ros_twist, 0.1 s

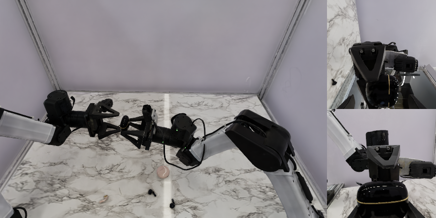R 291 109 199, 10 98 20, 100 -9 -3, 53. L 303 144 213, -7 -100 -1, 2 -1 100, 67. Camera -158 -6 673, 75 -1 -66, 0 -100 2

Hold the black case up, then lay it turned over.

right_twist: {linear: {x: -0.022, y: 0.010, z: -0.102}, angular: {x: -0.11, y: -0.06, z: 0.31}}
right_gripper: {position: 0.042}
left_twist: {linear: {x: 0.104, y: -0.056, z: -0.007}, angular: {x: 0.34, y: 0.23, z: 0.36}}
left_gripper: {position: 0.062}
